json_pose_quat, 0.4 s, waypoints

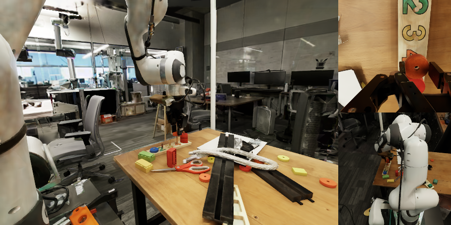R 551 249 73, 0 0 -100, 8 100 0, 36. Camera 76 -304 319, 60 77 -21, 78 -62 -3
{"arm": {"position": [0.551, 0.249, 0.073], "rotation": [0.001, -0.041, -0.999, 0.000], "gripper": 0.036}}

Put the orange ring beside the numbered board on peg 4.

{"arm": {"position": [0.555, 0.249, 0.070], "rotation": [0.002, -0.037, -0.999, 0.000], "gripper": 0.000}}
